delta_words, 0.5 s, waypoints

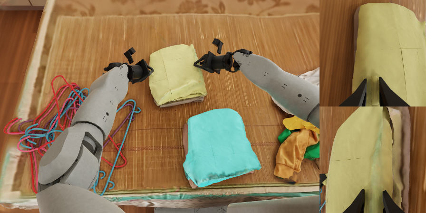R 195 846 599, -68 65 35, 71 70 8, 21. L -17 855 566, 59 65 48, 70 -71 10, 15. Base. Head 0 65. Camera 914, 3 91 42, 100 -3 0

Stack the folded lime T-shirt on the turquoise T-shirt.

R left 4 up 3 tipleft 1 close 21 L right 4 up 2 tipaway 0 close 15 B499500500 E500500
